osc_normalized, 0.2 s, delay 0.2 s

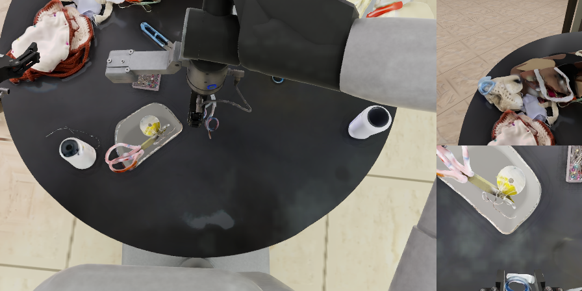R 355 -7 120, -7 7 -100, 98 -16 -8, 30. L 457 318 154, 82 -12 -56, -15 -99 -1, 70. Camera 141 -15 841, 20 -4 -98, 0 -100 4

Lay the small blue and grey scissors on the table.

[0.017, -0.060, -0.154, -0.037, -0.033, 0.065, 1.00, 0.000, 0.000, 0.000, 0.000, 0.000, 0.000, -1.00]
